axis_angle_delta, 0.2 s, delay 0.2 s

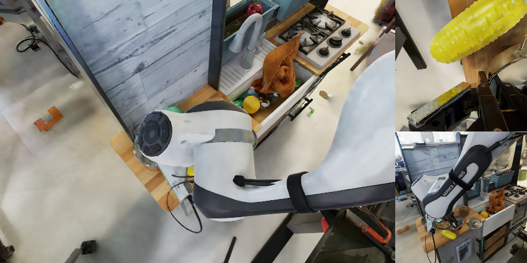R 631 235 21, -6 -42 -90, 99 -15 0, 10. Camera 508 423 616, 33 -30 -90, -67 -74 0

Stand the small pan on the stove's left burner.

position: -0.2 -2.3 7.5; rotation: 0.06 0.08 0.99 2.0; gripper: 0.0
